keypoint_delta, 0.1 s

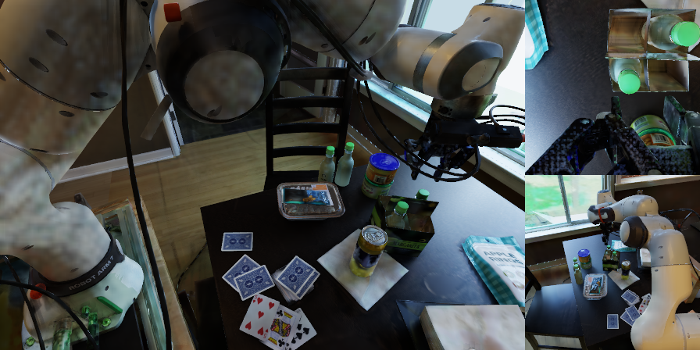R 381 421 469, 2 100 -3, -98 3 20, 46. Camera 629, -2 65 76, 100 3 0

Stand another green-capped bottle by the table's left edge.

R508513493495502507494498504
